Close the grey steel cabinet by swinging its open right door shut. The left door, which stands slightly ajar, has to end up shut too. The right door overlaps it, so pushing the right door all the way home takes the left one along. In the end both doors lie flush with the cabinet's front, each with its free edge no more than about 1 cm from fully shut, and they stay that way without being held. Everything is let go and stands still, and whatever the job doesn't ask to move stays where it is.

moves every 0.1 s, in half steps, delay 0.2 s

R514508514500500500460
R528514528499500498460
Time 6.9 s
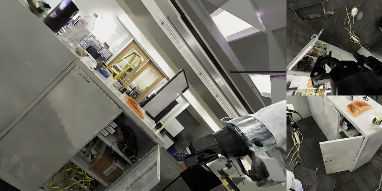C503 R557515330476596512422488438088e677423271

R548524546499500498460
R560528560501498497460
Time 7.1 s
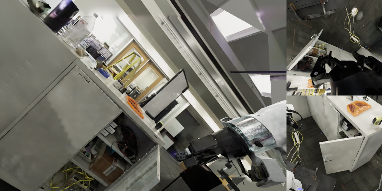C503 R558515331476596512422488438081e677423271

R568530570501498497460
R572530573503498497460
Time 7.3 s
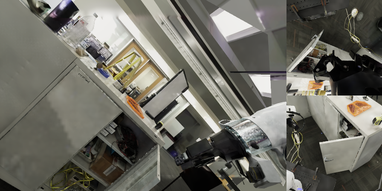C503 R561517333477597510422488439061e677423272

R572530573503496497460
R572530573505496496465
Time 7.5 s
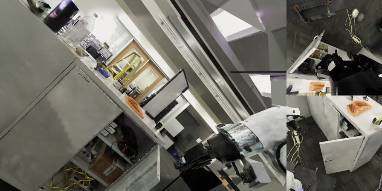C503 R565520337478597509422488439041e677423272

R571530571505496496474
R571532571505496496484
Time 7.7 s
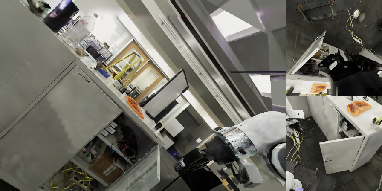C503 R570523342479597509422489439021e677422272

R569536572505496496495
R567538572502496495500
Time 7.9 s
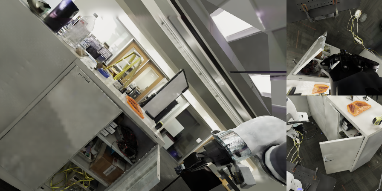C503 R575525347480598509422489439003e677422272

R564542574502496495500
R562544576502496493500
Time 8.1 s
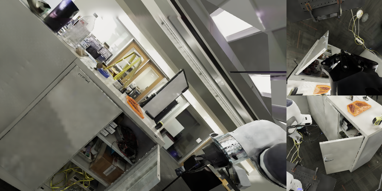C503 R578527350480598509422490439000e677422272

R561546577502496493500
R561548577501496491500
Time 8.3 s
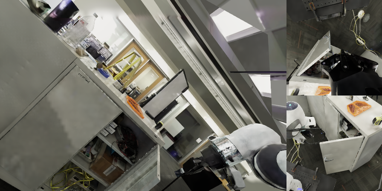C503 R583530355481598509422490438000e676422273

R559550578501496491500
R555550579501496491500
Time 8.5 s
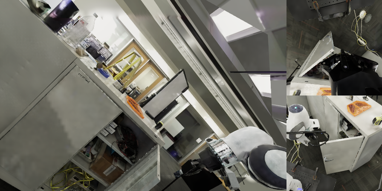C503 R588534361483598508422491438000e673420276

R549552582501496491500
R548552582501496491500
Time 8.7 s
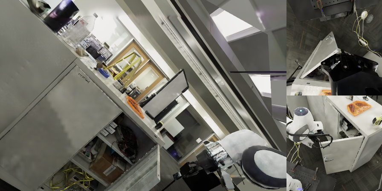C503 R592538365484598508422492438000e670419279

R542556584500496489500
R538560586499496487500
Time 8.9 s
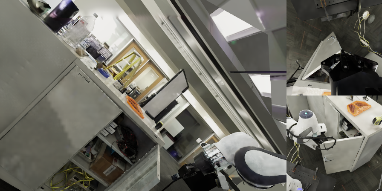C503 R596541369485599508422493438000e666418283

R527544569500496489500
R521546563500496489500
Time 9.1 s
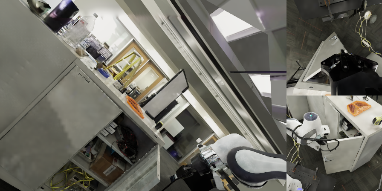C503 R598544373486599507422494438000e664417287

R515542559501496491500
R514540557501496491500
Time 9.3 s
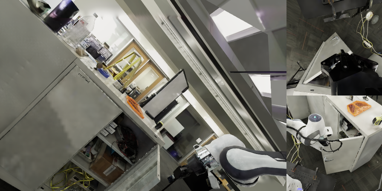C503 R600548377488599507422495438000e659416292

R514530546500496494500
R511526543500496494500
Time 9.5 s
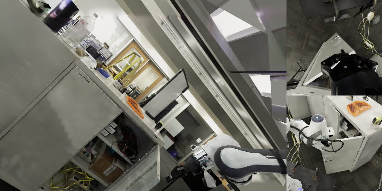C503 R601552381491599506422496438000e655416298

R507522538500496496500
R503520535
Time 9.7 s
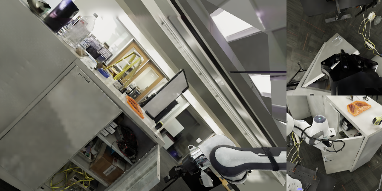C503 R601554382492600506422497438000e653416301

R502520532500496496500
R503518529
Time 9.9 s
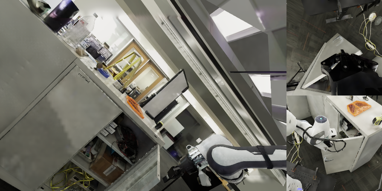C503 R601556385493600505422498437000e650416304

R500516528
R500516528
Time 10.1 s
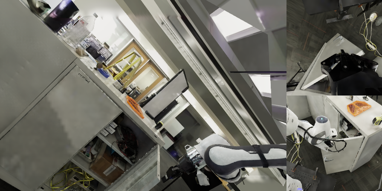C503 R601558386494600505423498437000e649417306

R499514524501498497500
R500510522
